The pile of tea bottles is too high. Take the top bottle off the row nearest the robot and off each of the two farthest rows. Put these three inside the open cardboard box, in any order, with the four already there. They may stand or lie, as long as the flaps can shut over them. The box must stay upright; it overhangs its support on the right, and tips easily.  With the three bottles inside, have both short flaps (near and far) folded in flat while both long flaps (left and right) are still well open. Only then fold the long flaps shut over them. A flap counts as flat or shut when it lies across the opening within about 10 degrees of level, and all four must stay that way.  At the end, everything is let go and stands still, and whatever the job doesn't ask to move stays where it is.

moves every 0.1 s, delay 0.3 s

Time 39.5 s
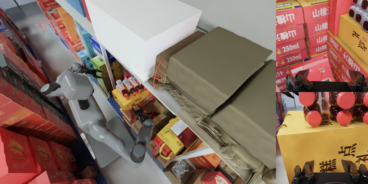C557 R482806407454535582588501548062e491732269 L390789498580557518522500402089e276760418

R480445508507501502500
R479445508507501502500
R489465505505501501500
R496487501
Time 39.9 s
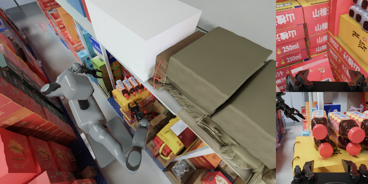C557 R473786410455524586589502546062e485733262 L390789498580557518522500402089e276760418

R501498500
hold
hold
hold
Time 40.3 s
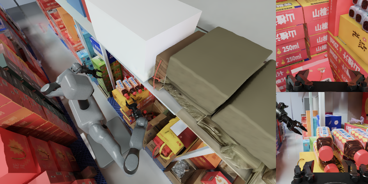C557 R470778411455520587589501545062e484734260 L390789498580557518522500402089e276760418

R497501505505498502500
R494505509509497504500
R493513507505498505500
R493512508501499503500
R493507511
R492505513
R491503513
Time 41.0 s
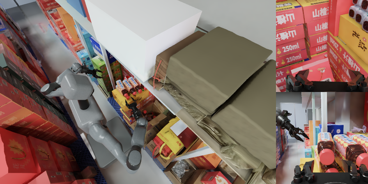C557 R468779414453510588588500548062e488733265 L390789498580557518522500402089e276760418

R490502513
R489502513
R489502513
R490502513
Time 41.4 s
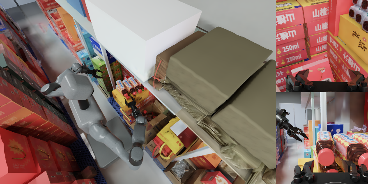C557 R466780419453510588588500547062e492732270 L390789498580557518522500402089e276760418

R492502510
R493502507
R496501503500500500460
R497501501500500500460
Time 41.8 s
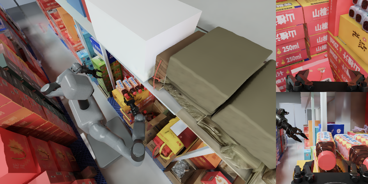C557 R463780424453510587588500548062e494731274 L390789498580557518522500402089e276760418

R498501500500499500460
R499501500500499500463
R499501500500500500463
R499501500500500500463
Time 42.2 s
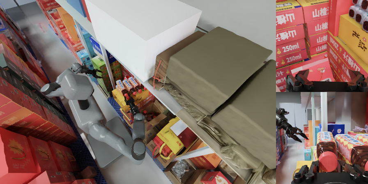C557 R462780425453510588588500548038e495730276 L390789498580557518522500402089e276760418

R498489501495500498490
R498476502489499495490
R497464504489499492490
R498457505491499491490
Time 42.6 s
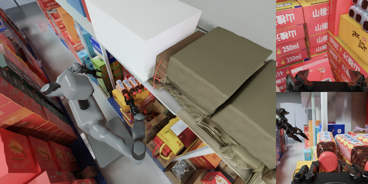C557 R462780425453514587588502547038e495729275 L390789498580557518522500402089e276760418

R498453505491499491490
R498449505490499491490
R498447505489498490490
R499447506489498490490
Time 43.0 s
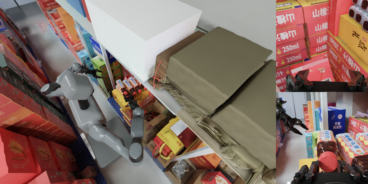C557 R461770425454535582588503548038e492720274 L390789498580557518522500402089e276760418

R500447507490499490490
R500448507490499490490
R500448507489499490490e475438527
R500448508489499490490e466433531
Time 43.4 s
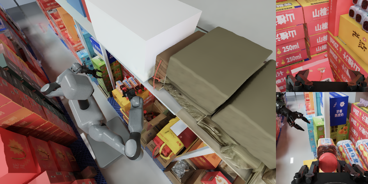C557 R460753426458556571587503549038e488704280 L390789498580557518522500402089e276760418

R502466507494500492490
R502483507500501496490
R501495502
R501495501
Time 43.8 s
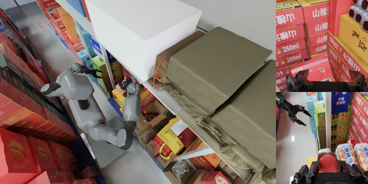C557 R460737427464570561587501550038e481687288 L390789498580557518522500402089e276760418

R500495501
R500495501
R500495501
R500496501
R500497501
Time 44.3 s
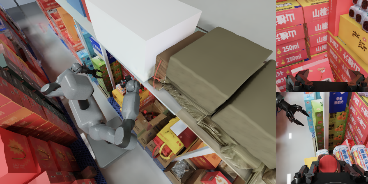C557 R460737427465571561587501549038e480684289 L390789498580557518522500402089e276760418

R501498501
hold
hold
hold
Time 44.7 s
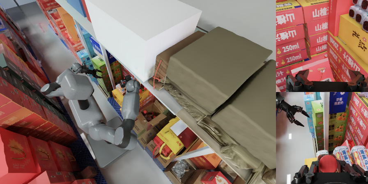C557 R460736428465570562587501549038e479684289 L390789498580557518522500402089e276760418

hold
R505499496e498500497
R518496486501500499490e493501487
R536494471502501498490e487503473
R549492455502502498490e482507462
R553495440502501499490e479512456
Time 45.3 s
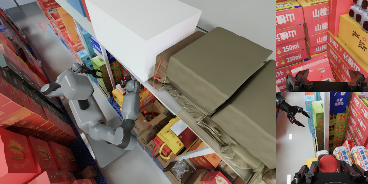C557 R462735425464570562586500550038e478684285 L390789498580557518522500402089e276760418

R549500430501500500490e478517455
R541507426500500501490e480520458
R530511431499499502490e483521464
R519513443498498502490e488519473
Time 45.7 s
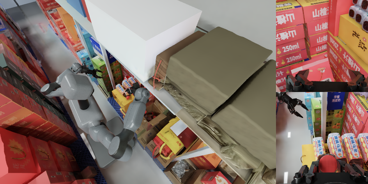C557 R481734402465570562585497552038e472688272 L390789498580557518522500402089e276760418

R510509465e493513484
R504503486e497506493
R500500497
hold
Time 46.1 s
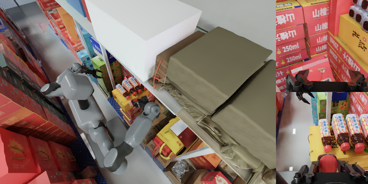C557 R489739380462571559584500555038e466694261 L390789498580557518522500402089e276760418

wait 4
R504505501498501501490e502496504
R516516506495503499490e506489514
R533531512491505497490e512480527
R545546516487505495490e519475542
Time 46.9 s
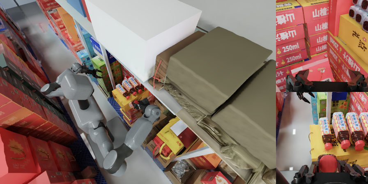C557 R490739379462571559584500554038e467694262 L390789498580557518522500402089e276760418

R550560519483504494490e526474556
R549572522482502493490e531479567
R544580525482499493490e534488575
R535584526482497493490e535498578
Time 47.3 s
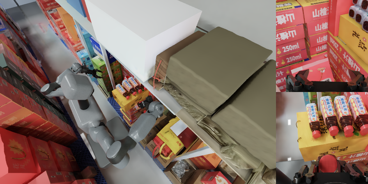C557 R507755385471581550588502547038e473688276 L390789498580557518522500402089e276760418

R524582527484495494490e532508575
R513574525487493496490e527514566
R506560520491493497490e520516552
R501539513495495498490e512512533
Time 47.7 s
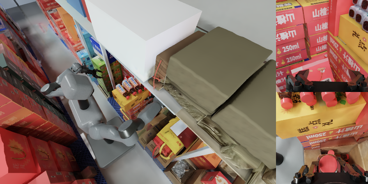C557 R523786396480593530587503549038e484685301 L390789498580557518522500402089e276760418

R499517506497498499490e505505515
R500504502
hold
hold
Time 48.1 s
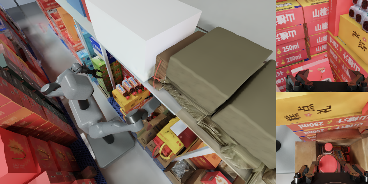C557 R524803401481596521584505554038e490689317 L390789498580557518522500402089e276760418

hold
hold
hold
hold
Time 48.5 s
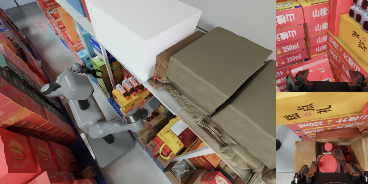C557 R524802402481596521584504554038e491689319 L390789498580557518522500402089e276760418

hold
R502517501e503504510
R504559503498500501490e509515535
R503605500495500501490e514531564
R499630492493500500490e513545579
R495620488494499499490e507549574
R494581489496499498490e501538551
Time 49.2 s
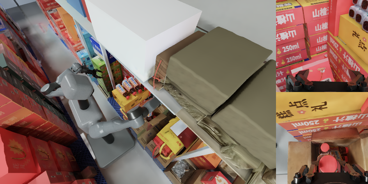C557 R527822405482596522584503553038e493695329 L390789498580557518522500402089e276760418

R497536493497499499490e499517523
R500508498
R503500500
hold
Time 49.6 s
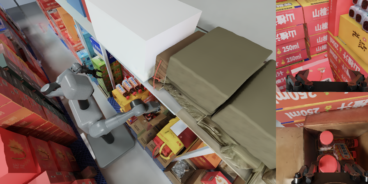C557 R525856402483597516584505554038e495708350 L390789498580557518522500402089e276760418

hold
hold
hold
hold
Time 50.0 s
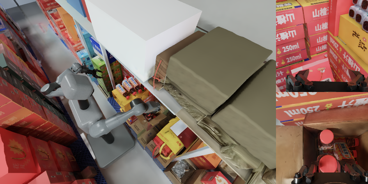C557 R526856402484597517584505554038e495710351 L390789498580557518522500402089e276760418

R499506500
R499512500
R499516500
R500515501e509515490
R501515501e510516488
R500515502
R500510500
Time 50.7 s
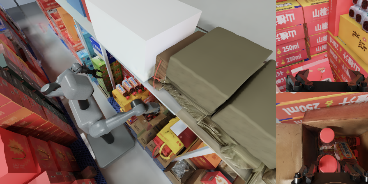C557 R525861402484597515584505555038e496713351 L390789498580557518522500402089e276760418

R500510500
R502512501e506513493
R501515501e507516492
R500515501
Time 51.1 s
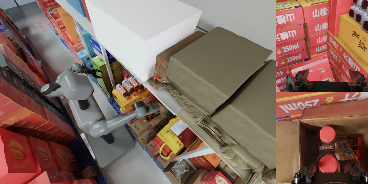C557 R525865402483597517584505554038e499718349 L390789498580557518522500402089e276760418

R500516500
R501515500
R500515501
R500515502e504515496
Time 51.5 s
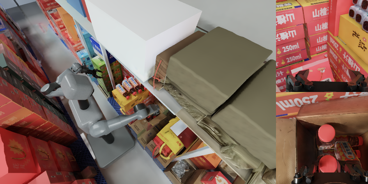C557 R525871402484597517584505554038e500723348 L390789498580557518522500402089e276760418

R499516502e504516495
R500516501
R501511500
R501510500
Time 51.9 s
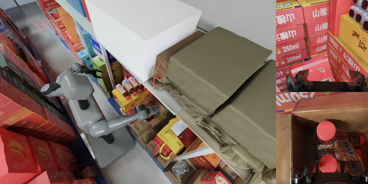C557 R525877403484597516584505554038e501728348 L390789498580557518522500402089e276760418

R500512502
R499515502
R499516501e502516497
R500511501e503512494
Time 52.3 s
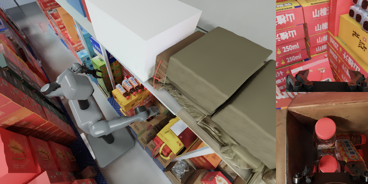C557 R526882402484597517584505554038e502733348 L390789498580557518522500402089e276760418

R500506501
R501502500500500500514
R500502500500500499513
R500502499500500499511
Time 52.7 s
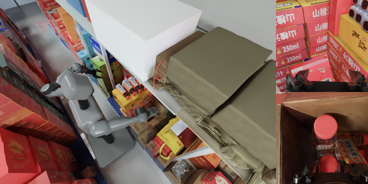C557 R525886403483597516584505554038e502737348 L390789498580557518522500402089e276760418

R498502498
R499501498
hold
hold
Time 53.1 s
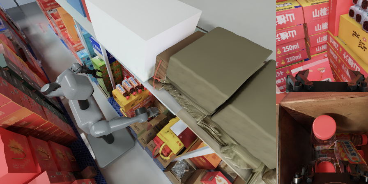C557 R525886403484597517584504554050e502738347 L390789498580557518522500402089e276760418

R501484497
R503466495
R510454497
R512454497501501500500
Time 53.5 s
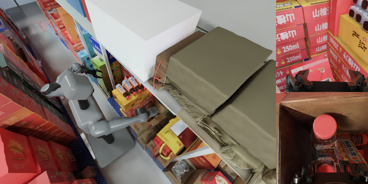C557 R525885402484597516584505554050e502735346 L390789498580557518522500402089e276760418

R519457504503505500493
R527459510504508500493
R533459517505510500485
R539459521506511500489
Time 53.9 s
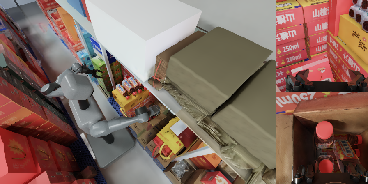C557 R529868402484597518585505552048e503724342 L390789498580557518522500402089e276760418

R540461522506512500484
R540462521506512499489
R537465522506510499485
R536467523505510500490
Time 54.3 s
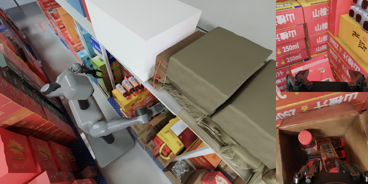C557 R542852409486595527592503539031e503720339 L390789498580557518522500402089e276760418

R535471524504509500487
R533474525504508500491
R532476525504508500486
R532476525504508500491
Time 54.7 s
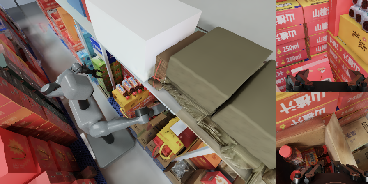C557 R556839417490593535597501525014e502722340 L390789498580557518522500402089e276760418

R519486516503505499500
R506497507
R498501501
hold
